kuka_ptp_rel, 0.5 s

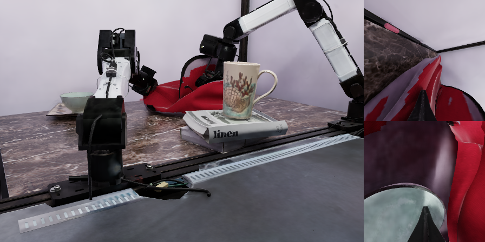R joints 35 123 97 -49 0 -68, 399 -144 51, 21 15 -97, 96 16 23, 0. L joints -27 159 138 -5 32 -57, 596 -1 82, 44 -82 -37, -11 -46 88, 0. Camera -552 563 269, 83 -49 -25, -51 -86 -1

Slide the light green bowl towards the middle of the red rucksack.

R: PTP_REL {A1 -0.13, A2 -0.07, A3 -0.18, A4 0.04, A5 -0.07, A6 -0.09}
L: PTP_REL {A1 -0.06, A2 -0.02, A3 -0.05, A4 0.04, A5 -0.05, A6 -0.03}
